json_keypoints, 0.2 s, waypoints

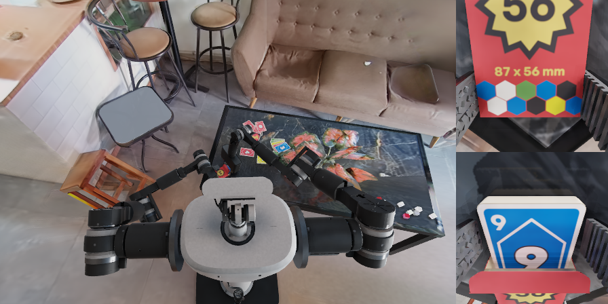R 515 29 20, -9 16 -98, -87 -50 0, 68. L 468 115 23, 10 -16 -98, -87 -50 0, 61. Camera -192 10 1290, 54 1 -84, -2 -100 -3
{"right": {"points": [526.2, 9.6, 137.6, 553.0, 50.5, 19.5, 477.1, 6.6, 19.7]}, "left": {"points": [456.0, 134.1, 141.4, 432.5, 94.5, 23.4, 502.7, 134.9, 23.6]}}

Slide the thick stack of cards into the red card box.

{"right": {"points": [530.8, 1.8, 145.4, 557.9, 42.8, 27.4, 481.6, -1.2, 27.5]}, "left": {"points": [456.0, 135.8, 139.8, 449.9, 107.4, 21.7, 484.3, 127.4, 21.8]}}
